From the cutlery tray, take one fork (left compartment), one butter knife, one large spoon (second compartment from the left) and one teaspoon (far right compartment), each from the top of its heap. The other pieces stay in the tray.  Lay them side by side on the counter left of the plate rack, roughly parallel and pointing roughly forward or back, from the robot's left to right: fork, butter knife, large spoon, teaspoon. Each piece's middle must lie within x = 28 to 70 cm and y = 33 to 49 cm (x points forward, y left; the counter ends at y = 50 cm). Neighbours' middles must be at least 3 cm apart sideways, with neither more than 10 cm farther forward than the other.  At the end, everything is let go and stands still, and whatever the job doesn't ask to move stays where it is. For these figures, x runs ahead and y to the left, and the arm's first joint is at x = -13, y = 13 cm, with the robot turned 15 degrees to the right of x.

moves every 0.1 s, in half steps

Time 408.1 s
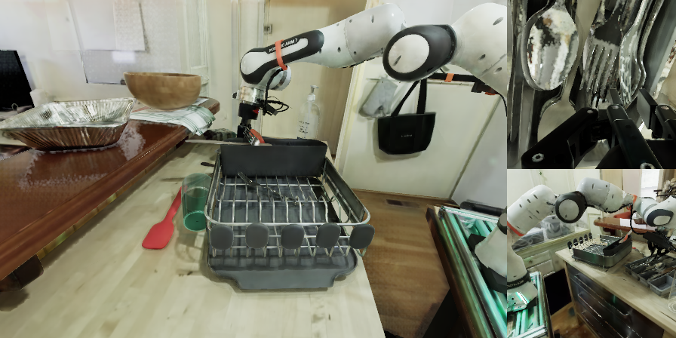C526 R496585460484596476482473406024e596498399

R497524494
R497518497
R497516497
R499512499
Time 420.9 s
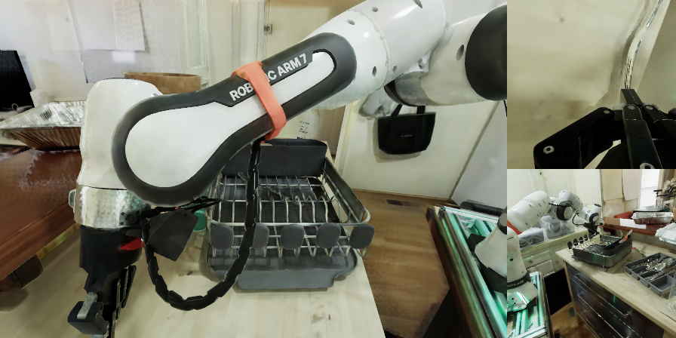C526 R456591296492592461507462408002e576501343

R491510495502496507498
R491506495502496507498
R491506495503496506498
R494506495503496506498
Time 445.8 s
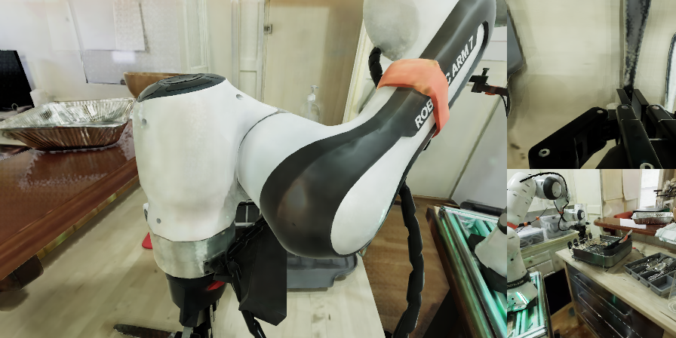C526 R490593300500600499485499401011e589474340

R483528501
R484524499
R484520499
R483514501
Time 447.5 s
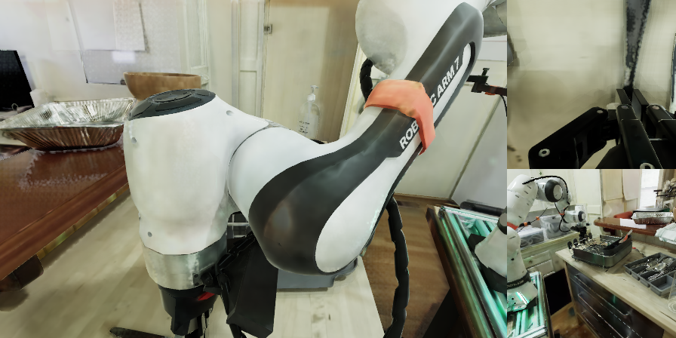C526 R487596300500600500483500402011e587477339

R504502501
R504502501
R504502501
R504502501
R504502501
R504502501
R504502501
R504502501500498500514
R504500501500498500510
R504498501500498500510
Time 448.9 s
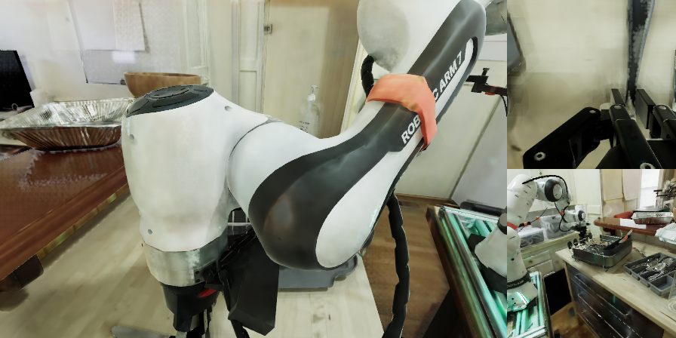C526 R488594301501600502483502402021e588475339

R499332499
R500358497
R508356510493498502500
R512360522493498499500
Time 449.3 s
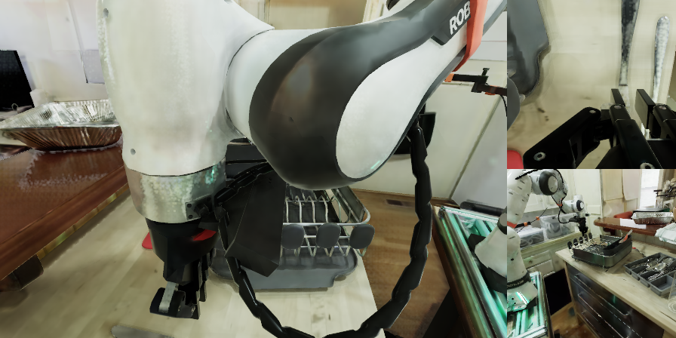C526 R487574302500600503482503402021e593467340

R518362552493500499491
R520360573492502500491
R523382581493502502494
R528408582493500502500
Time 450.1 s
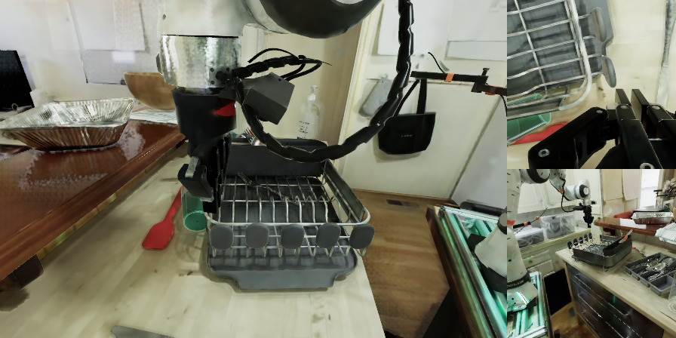C526 R491552326502600503479503402012e604456348

R531468569492500503500
R525468555493500505500
R525468561493500505500
R524468563495500506500
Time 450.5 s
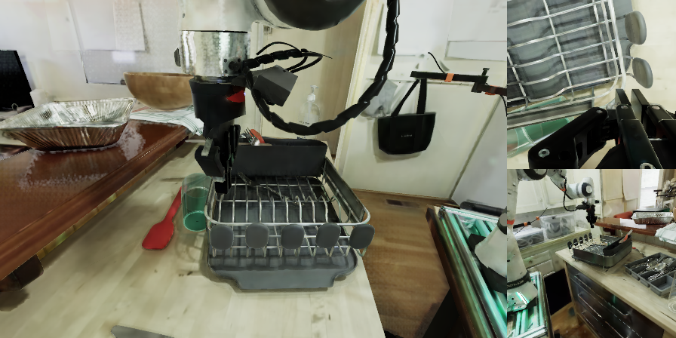C526 R494550337503600503477503403012e608454351

R526468572495500506500
R521472557495500506500
R521470560493500507500
R521470563493500507500
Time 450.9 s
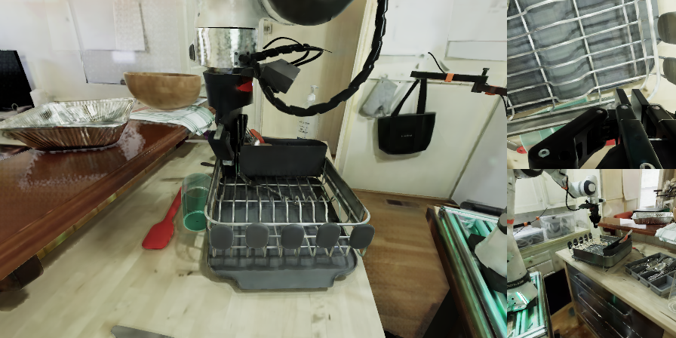C526 R497549349503600503475503403012e611452353

R522470571493500507500
R517472556493500507500
R517472559493500507500
R517472562493500507500
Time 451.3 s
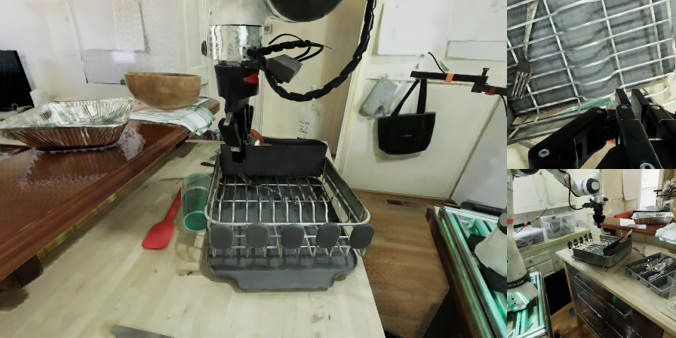C526 R499547360504600502474503404012e614450355

R519470571495500509500
R515472555495500509500
R515472557496500507500
R515474560496500507500
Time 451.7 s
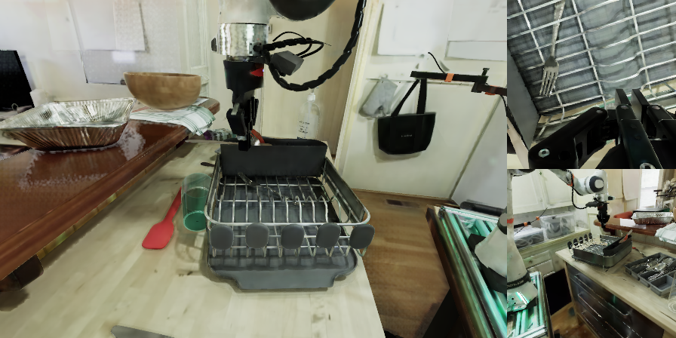C526 R501546372503600502472503404012e616449357

R517474570495500506500
R515476555493500507500
R517476559493500507500
R518474563495502506500
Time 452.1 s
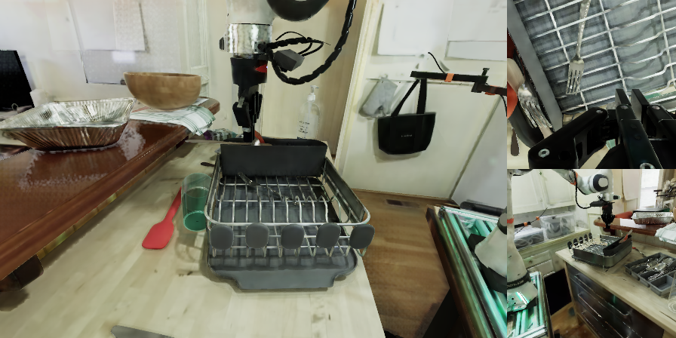C526 R503545382503600502470503405012e616449359

R519474571495502506500
R515474555495500506500
R512474557495500506500
R511474562496500507500
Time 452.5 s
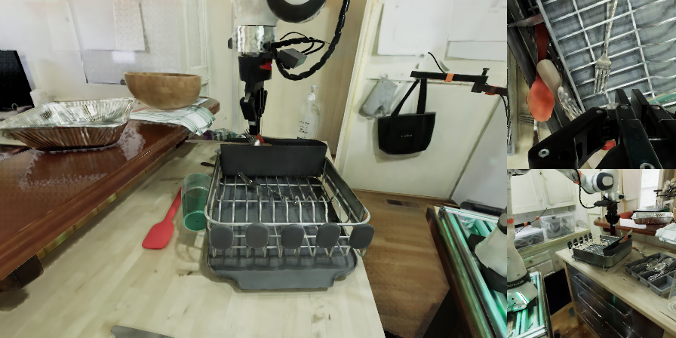C526 R507545395503600502468503405012e618449362

R512474570496502507500
R507474555495502509500
R504474561493502507500
R503476565493502507500
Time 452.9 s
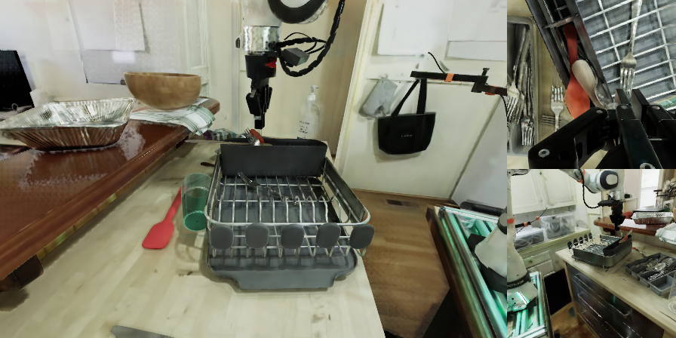C526 R511544406503600502465503406012e619449364

R503476576496502507500
R497480560496500507500
R494486563495502506500
R493492567495502506500
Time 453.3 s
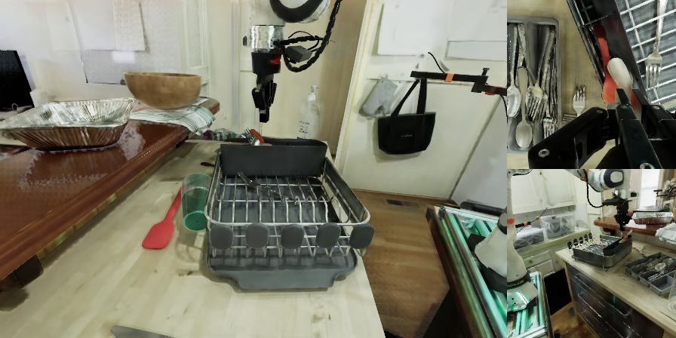C526 R514543417503600502463503407012e619450367

R494494578493502507500
R490494564493500507500
R490500567493500507500
R489506568496500507500
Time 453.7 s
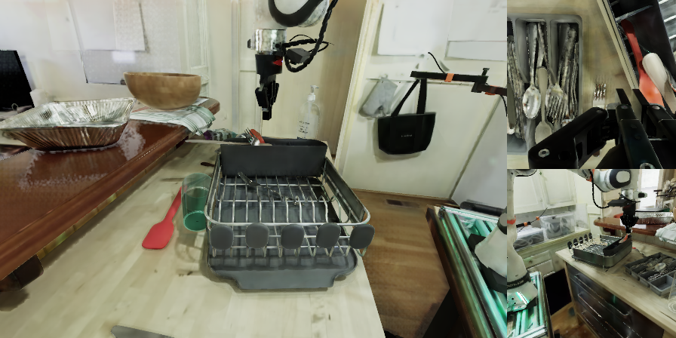C526 R516545428503600502461503408012e618451371

R489512577496502507500
R487510561496500507500
R486518563496500507500
R486526566495500509500
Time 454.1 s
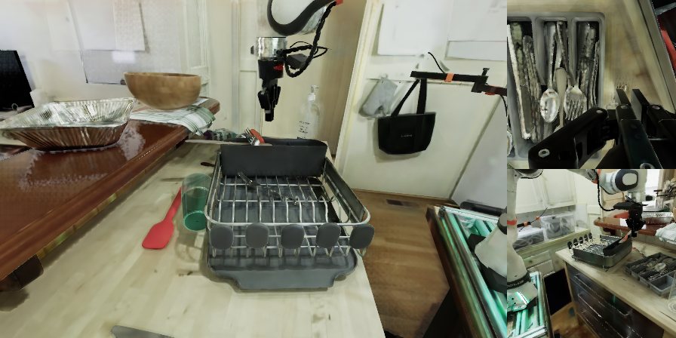C526 R519548437504600501459503409012e616454374

R485536573496500510500
R480528560496500510500
R479536562498500511500
R477542560499498513500
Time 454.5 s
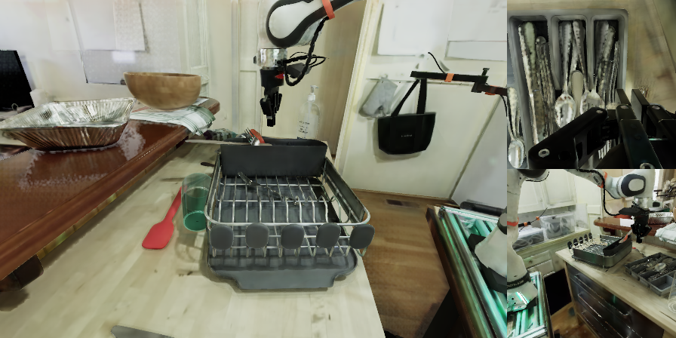C526 R521555446505600500457502410012e613457379

R477552566499498513500
R476540553499498513500
R477544555501498511500
R476546559501498511500
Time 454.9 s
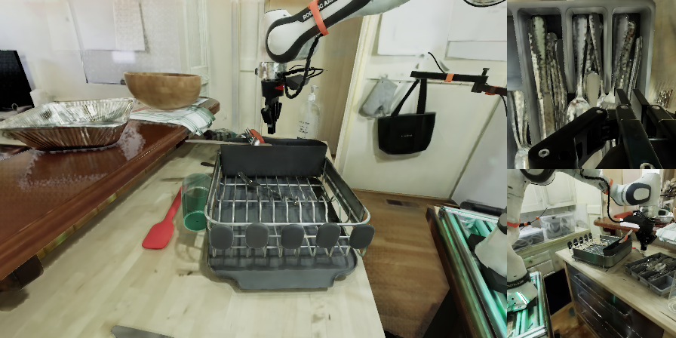C526 R523564454505600500457502410012e611462384

R477550560501498511500
R477542555501498511500
R477538552501500511500
R475530548499498513500
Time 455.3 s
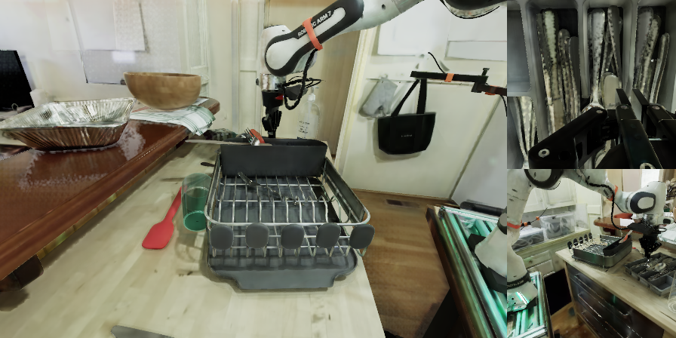C526 R524573460506600500456502410012e608467388

R474524544499498513500
R472518539499498513500
R473514535501498511500
R472508531502498513500
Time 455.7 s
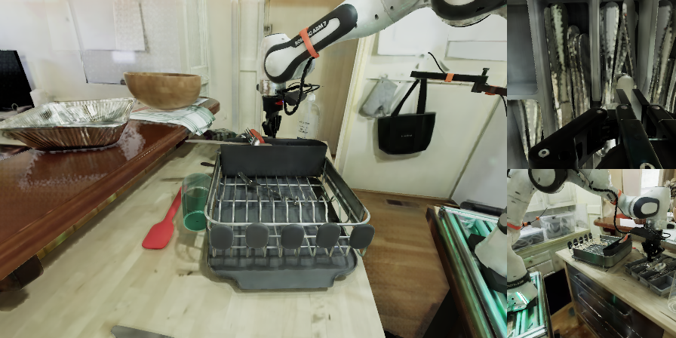C526 R525577464506600499456502410012e607470391

R472506528502498513500
R473504527502498513500
R474504525501498511500
R476504527501498511500
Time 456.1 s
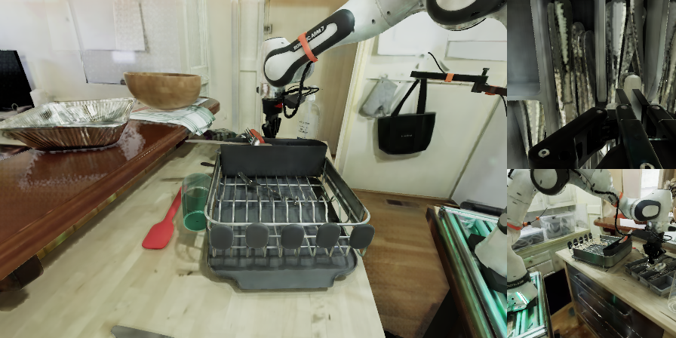C526 R525580466505600499456502410012e606472392

R474500525501498511500
R473496521501498511500
R473492518501498511500
R472488515501498511500
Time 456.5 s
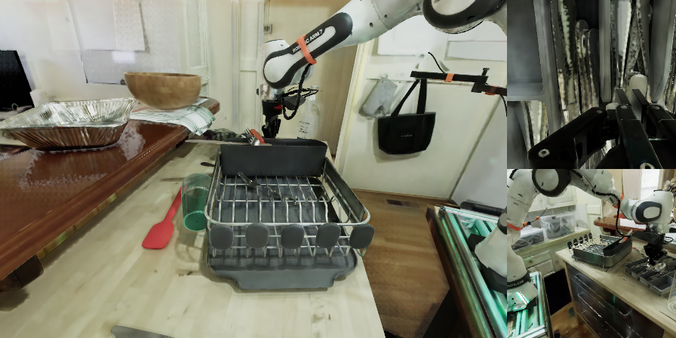C526 R525581467505600499456502410012e606473393

R474488514501498511500
R475488512501498511500
R479490511502498510500
R488494508502500507500
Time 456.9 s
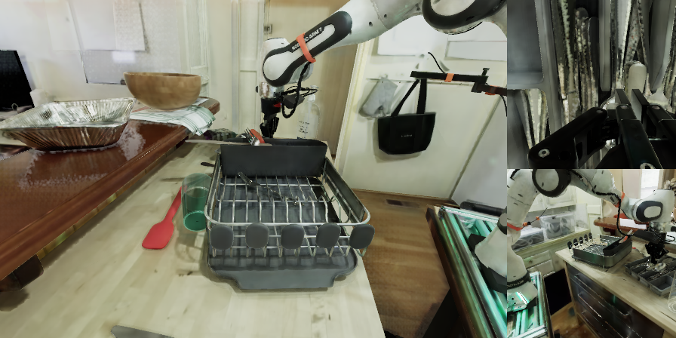C526 R522580469501600500457500410012e606474393

R493498505
hold
hold
hold
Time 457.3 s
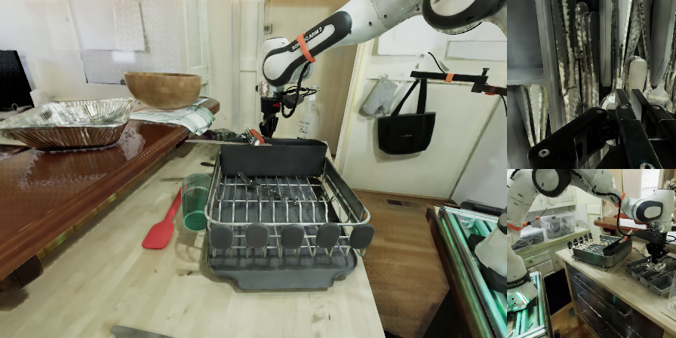C526 R521580469500600500456500410012e606474393

hold
R501518499
R501536499
R501550499
R503554497
R503540497
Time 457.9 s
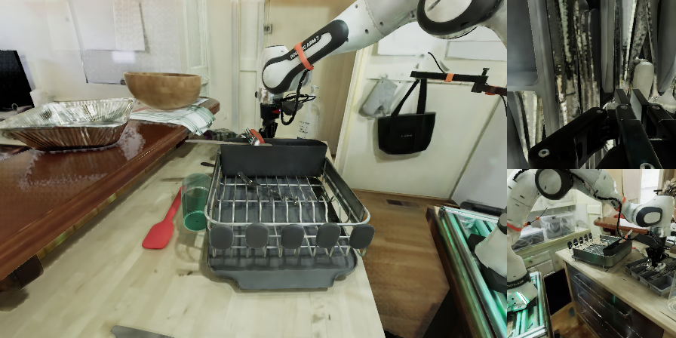C526 R521586469500600500456500410012e605476394

R504530496
R503522497
R503512497
R504512496
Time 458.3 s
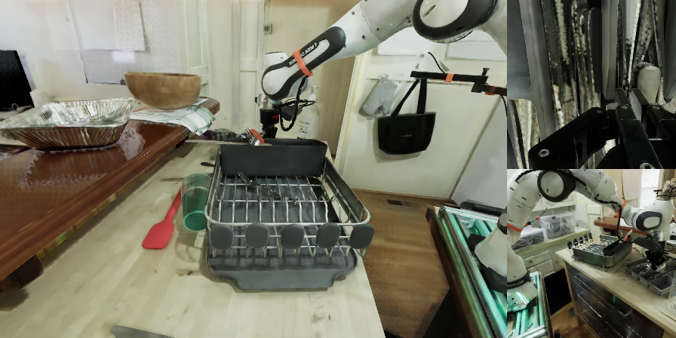C526 R521590469500600500456500410012e604478395

R504514496
R504514496
R504516496
R504516496
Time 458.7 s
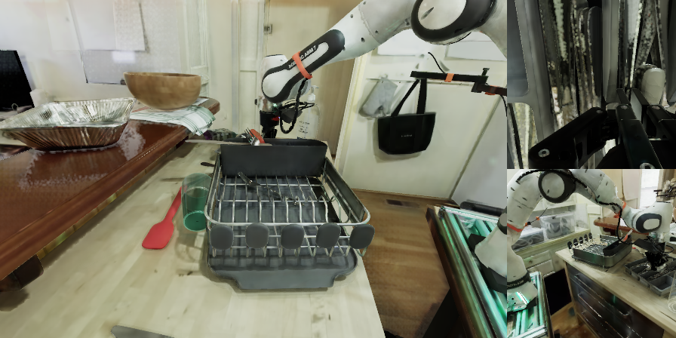C526 R521592469500600500456500410012e604479395

R504514496
R504516496
R504516496
R504516496
R506516497
R504516496
R504516496
R504516496
R506516497
R504516496
R504516496499500499488
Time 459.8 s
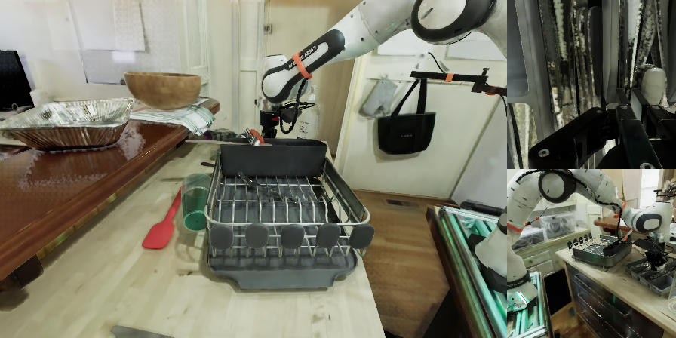C526 R521592469500600500456500410011e604479395

R504516496499500499488
R506516497499500499491
R504516496499500499493
R504516496499500499493
R504514496499500499493
R504500496
R504488496
R504472496
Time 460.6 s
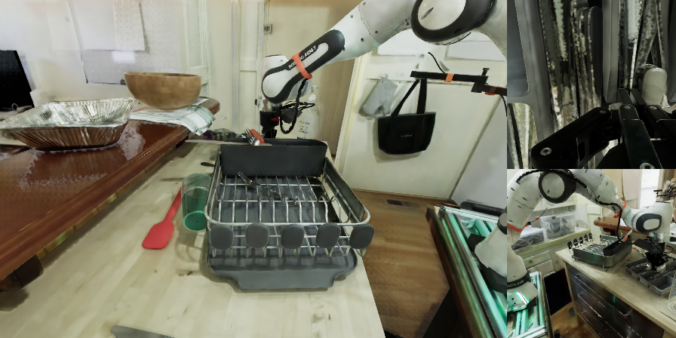C526 R521592469500600500456500410007e604479395

R504456496
R504430496
R505406494
R510412492
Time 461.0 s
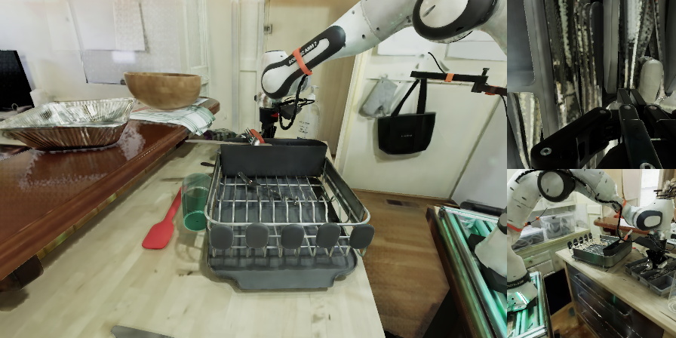C526 R520587470499600501456500410007e604478395

R512430490
R514454488
R514470488
R512478487
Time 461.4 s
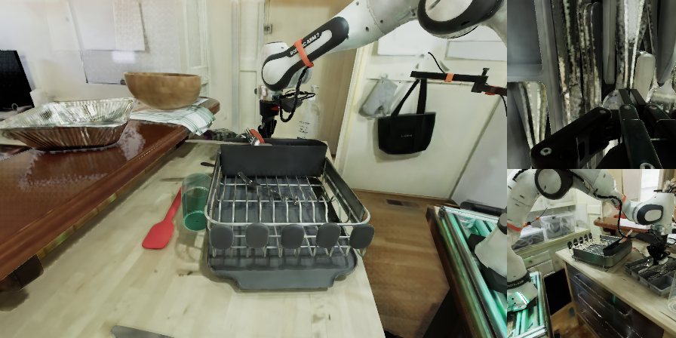C526 R520583470499600501456500410007e605476394

R512478487
R509478490
R507480493
R505486494
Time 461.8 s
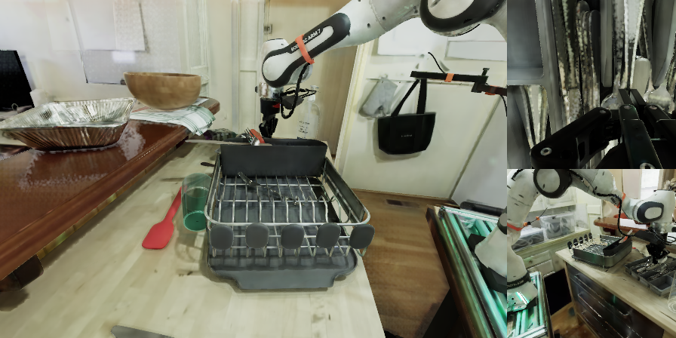C526 R521581469500600500456500410007e606475394

R504494496
R503502497
R503506497
R501506499
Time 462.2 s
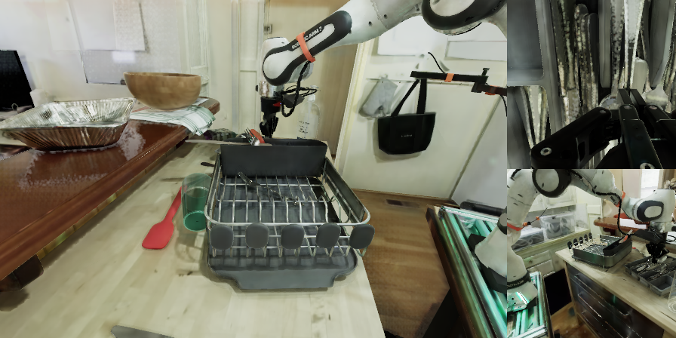C526 R522579469500600499456499410007e606474393

hold
hold
R497500503
R497500503
R497500503
R497500503
R497500503
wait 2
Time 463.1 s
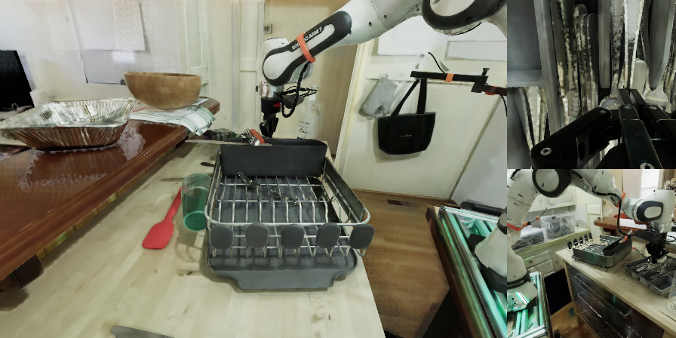C526 R522580469500600499456499410007e606474393

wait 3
R496478483
R491454465
R486416438501498499493
R485386416
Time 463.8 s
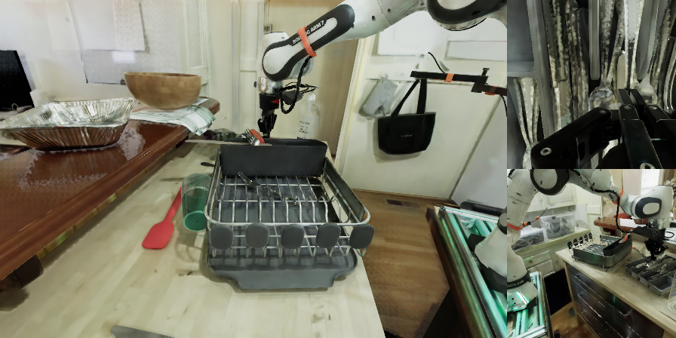C526 R519576466499600500458499409007e607472392

R487368399
R491362391500500494493
R493370386500500494493
R495382384501500493493
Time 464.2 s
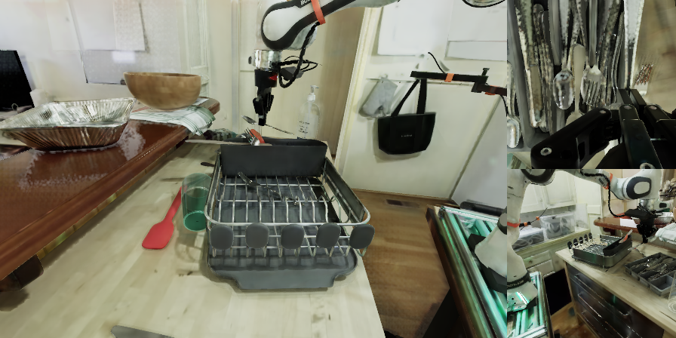C526 R514554449497600499460498408007e611461382

R495412393501500493493
R496436401501500493493
R497454411500500492493
R503472435500502492493
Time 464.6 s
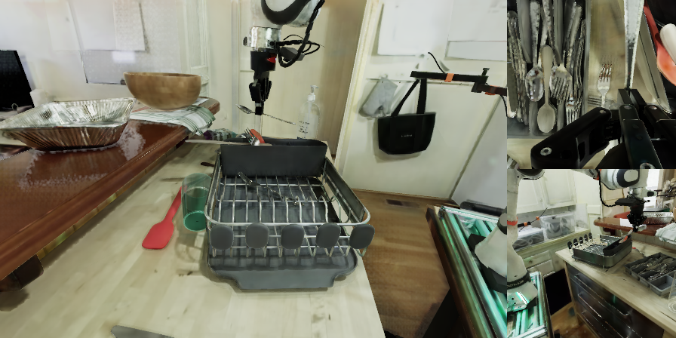C526 R510542434498600499463498407007e614455375

R501482436501500493493
R495486431501500493493
R492486420502498491493
R495486431504500493493
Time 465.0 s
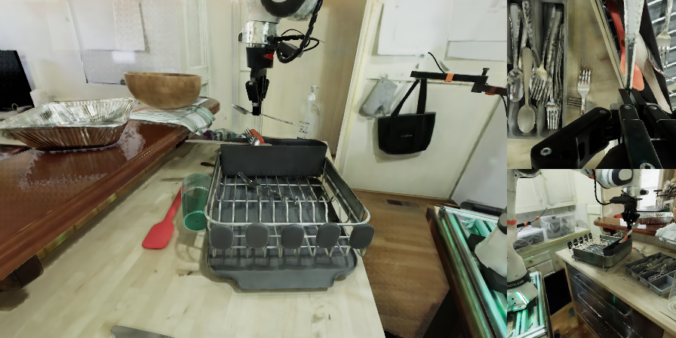C526 R508541423499600498465498406007e615453371

R494488427504500493493
R495492425503500494493
R491494418503498494493
R496496434503500494493
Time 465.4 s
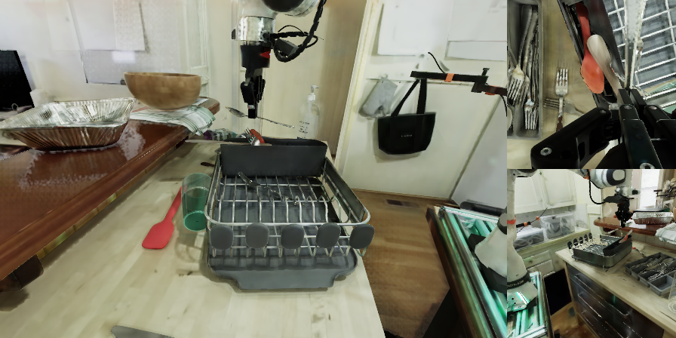C526 R505540412500600498468498405007e616452368

R493496431503498494493
R491498430503498494493
R488498421503498494493
R491498435503500494493
